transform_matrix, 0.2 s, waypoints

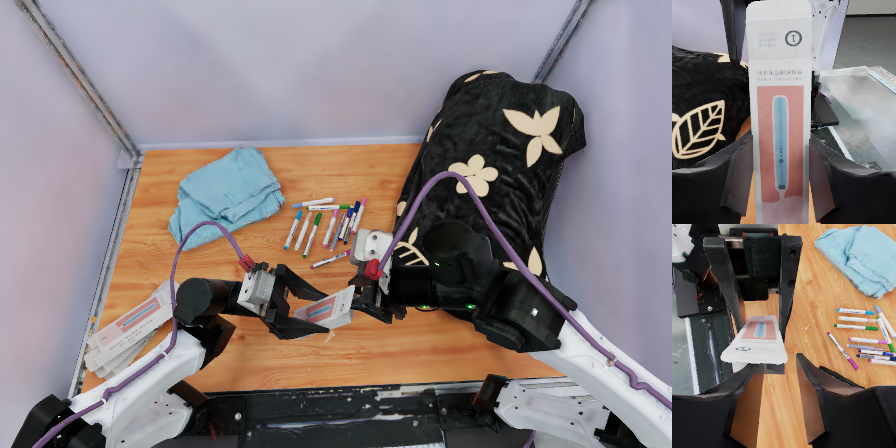R 157 -13 339, 19 88 -44, 98 -19 5, 28. L 143 30 273, -16 -98 14, -99 17 2, 48. Camera -34 21 902, 49 -2 -87, -2 -100 1
right matrix: 0.041 0.980 0.193 0.157 0.443 -0.191 0.876 -0.013 0.896 0.050 -0.442 0.339; gripper: 0.028
left matrix: 0.046 -0.986 -0.162 0.143 0.137 0.167 -0.976 0.030 0.989 0.023 0.143 0.273; gripper: 0.048

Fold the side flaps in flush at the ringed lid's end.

right matrix: 0.012 0.971 0.240 0.155 0.442 -0.220 0.869 -0.009 0.897 0.096 -0.432 0.333
left matrix: 0.046 -0.985 -0.163 0.143 0.137 0.168 -0.976 0.030 0.989 0.023 0.143 0.273; gripper: 0.037
